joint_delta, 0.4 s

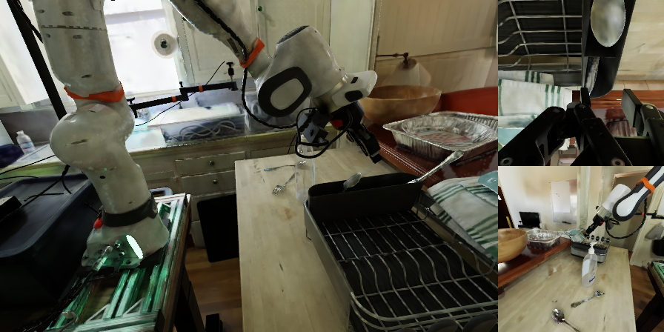R joints 3 6 -6 -139 5 180 -4, 626 -41 240, 56 -3 -83, 7 100 0, 35. Camera 288 -562 514, 5 90 -44, 99 -11 -10

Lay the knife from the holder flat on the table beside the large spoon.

R534583456649464399564501
